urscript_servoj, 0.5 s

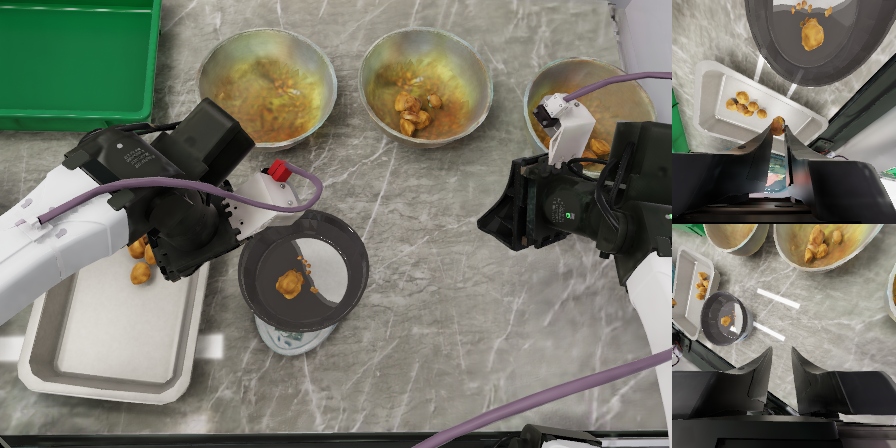R joints -9 71 55 -41 -34 -14, 292 -260 161, 54 49 -69, 39 -87 -32, 29. L joints -41 96 81 -64 6 26, 241 97 133, 7 -20 -98, -92 -39 1, 15. Camera 3 -10 848, 37 -8 -93, -2 -100 8
servoj([-0.1525, 1.2446, 0.9670, -0.7122, -0.5973, -0.2476]) # right
rq_move(164) # right
servoj([-0.7187, 1.6787, 1.4193, -1.1149, 0.1085, 0.4466]) # left
rq_move(207) # left

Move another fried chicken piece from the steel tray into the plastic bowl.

rq_move(160) # right
servoj([-1.0151, 1.9894, 1.7693, -1.0286, -0.0017, 0.0009]) # left
rq_move(213) # left
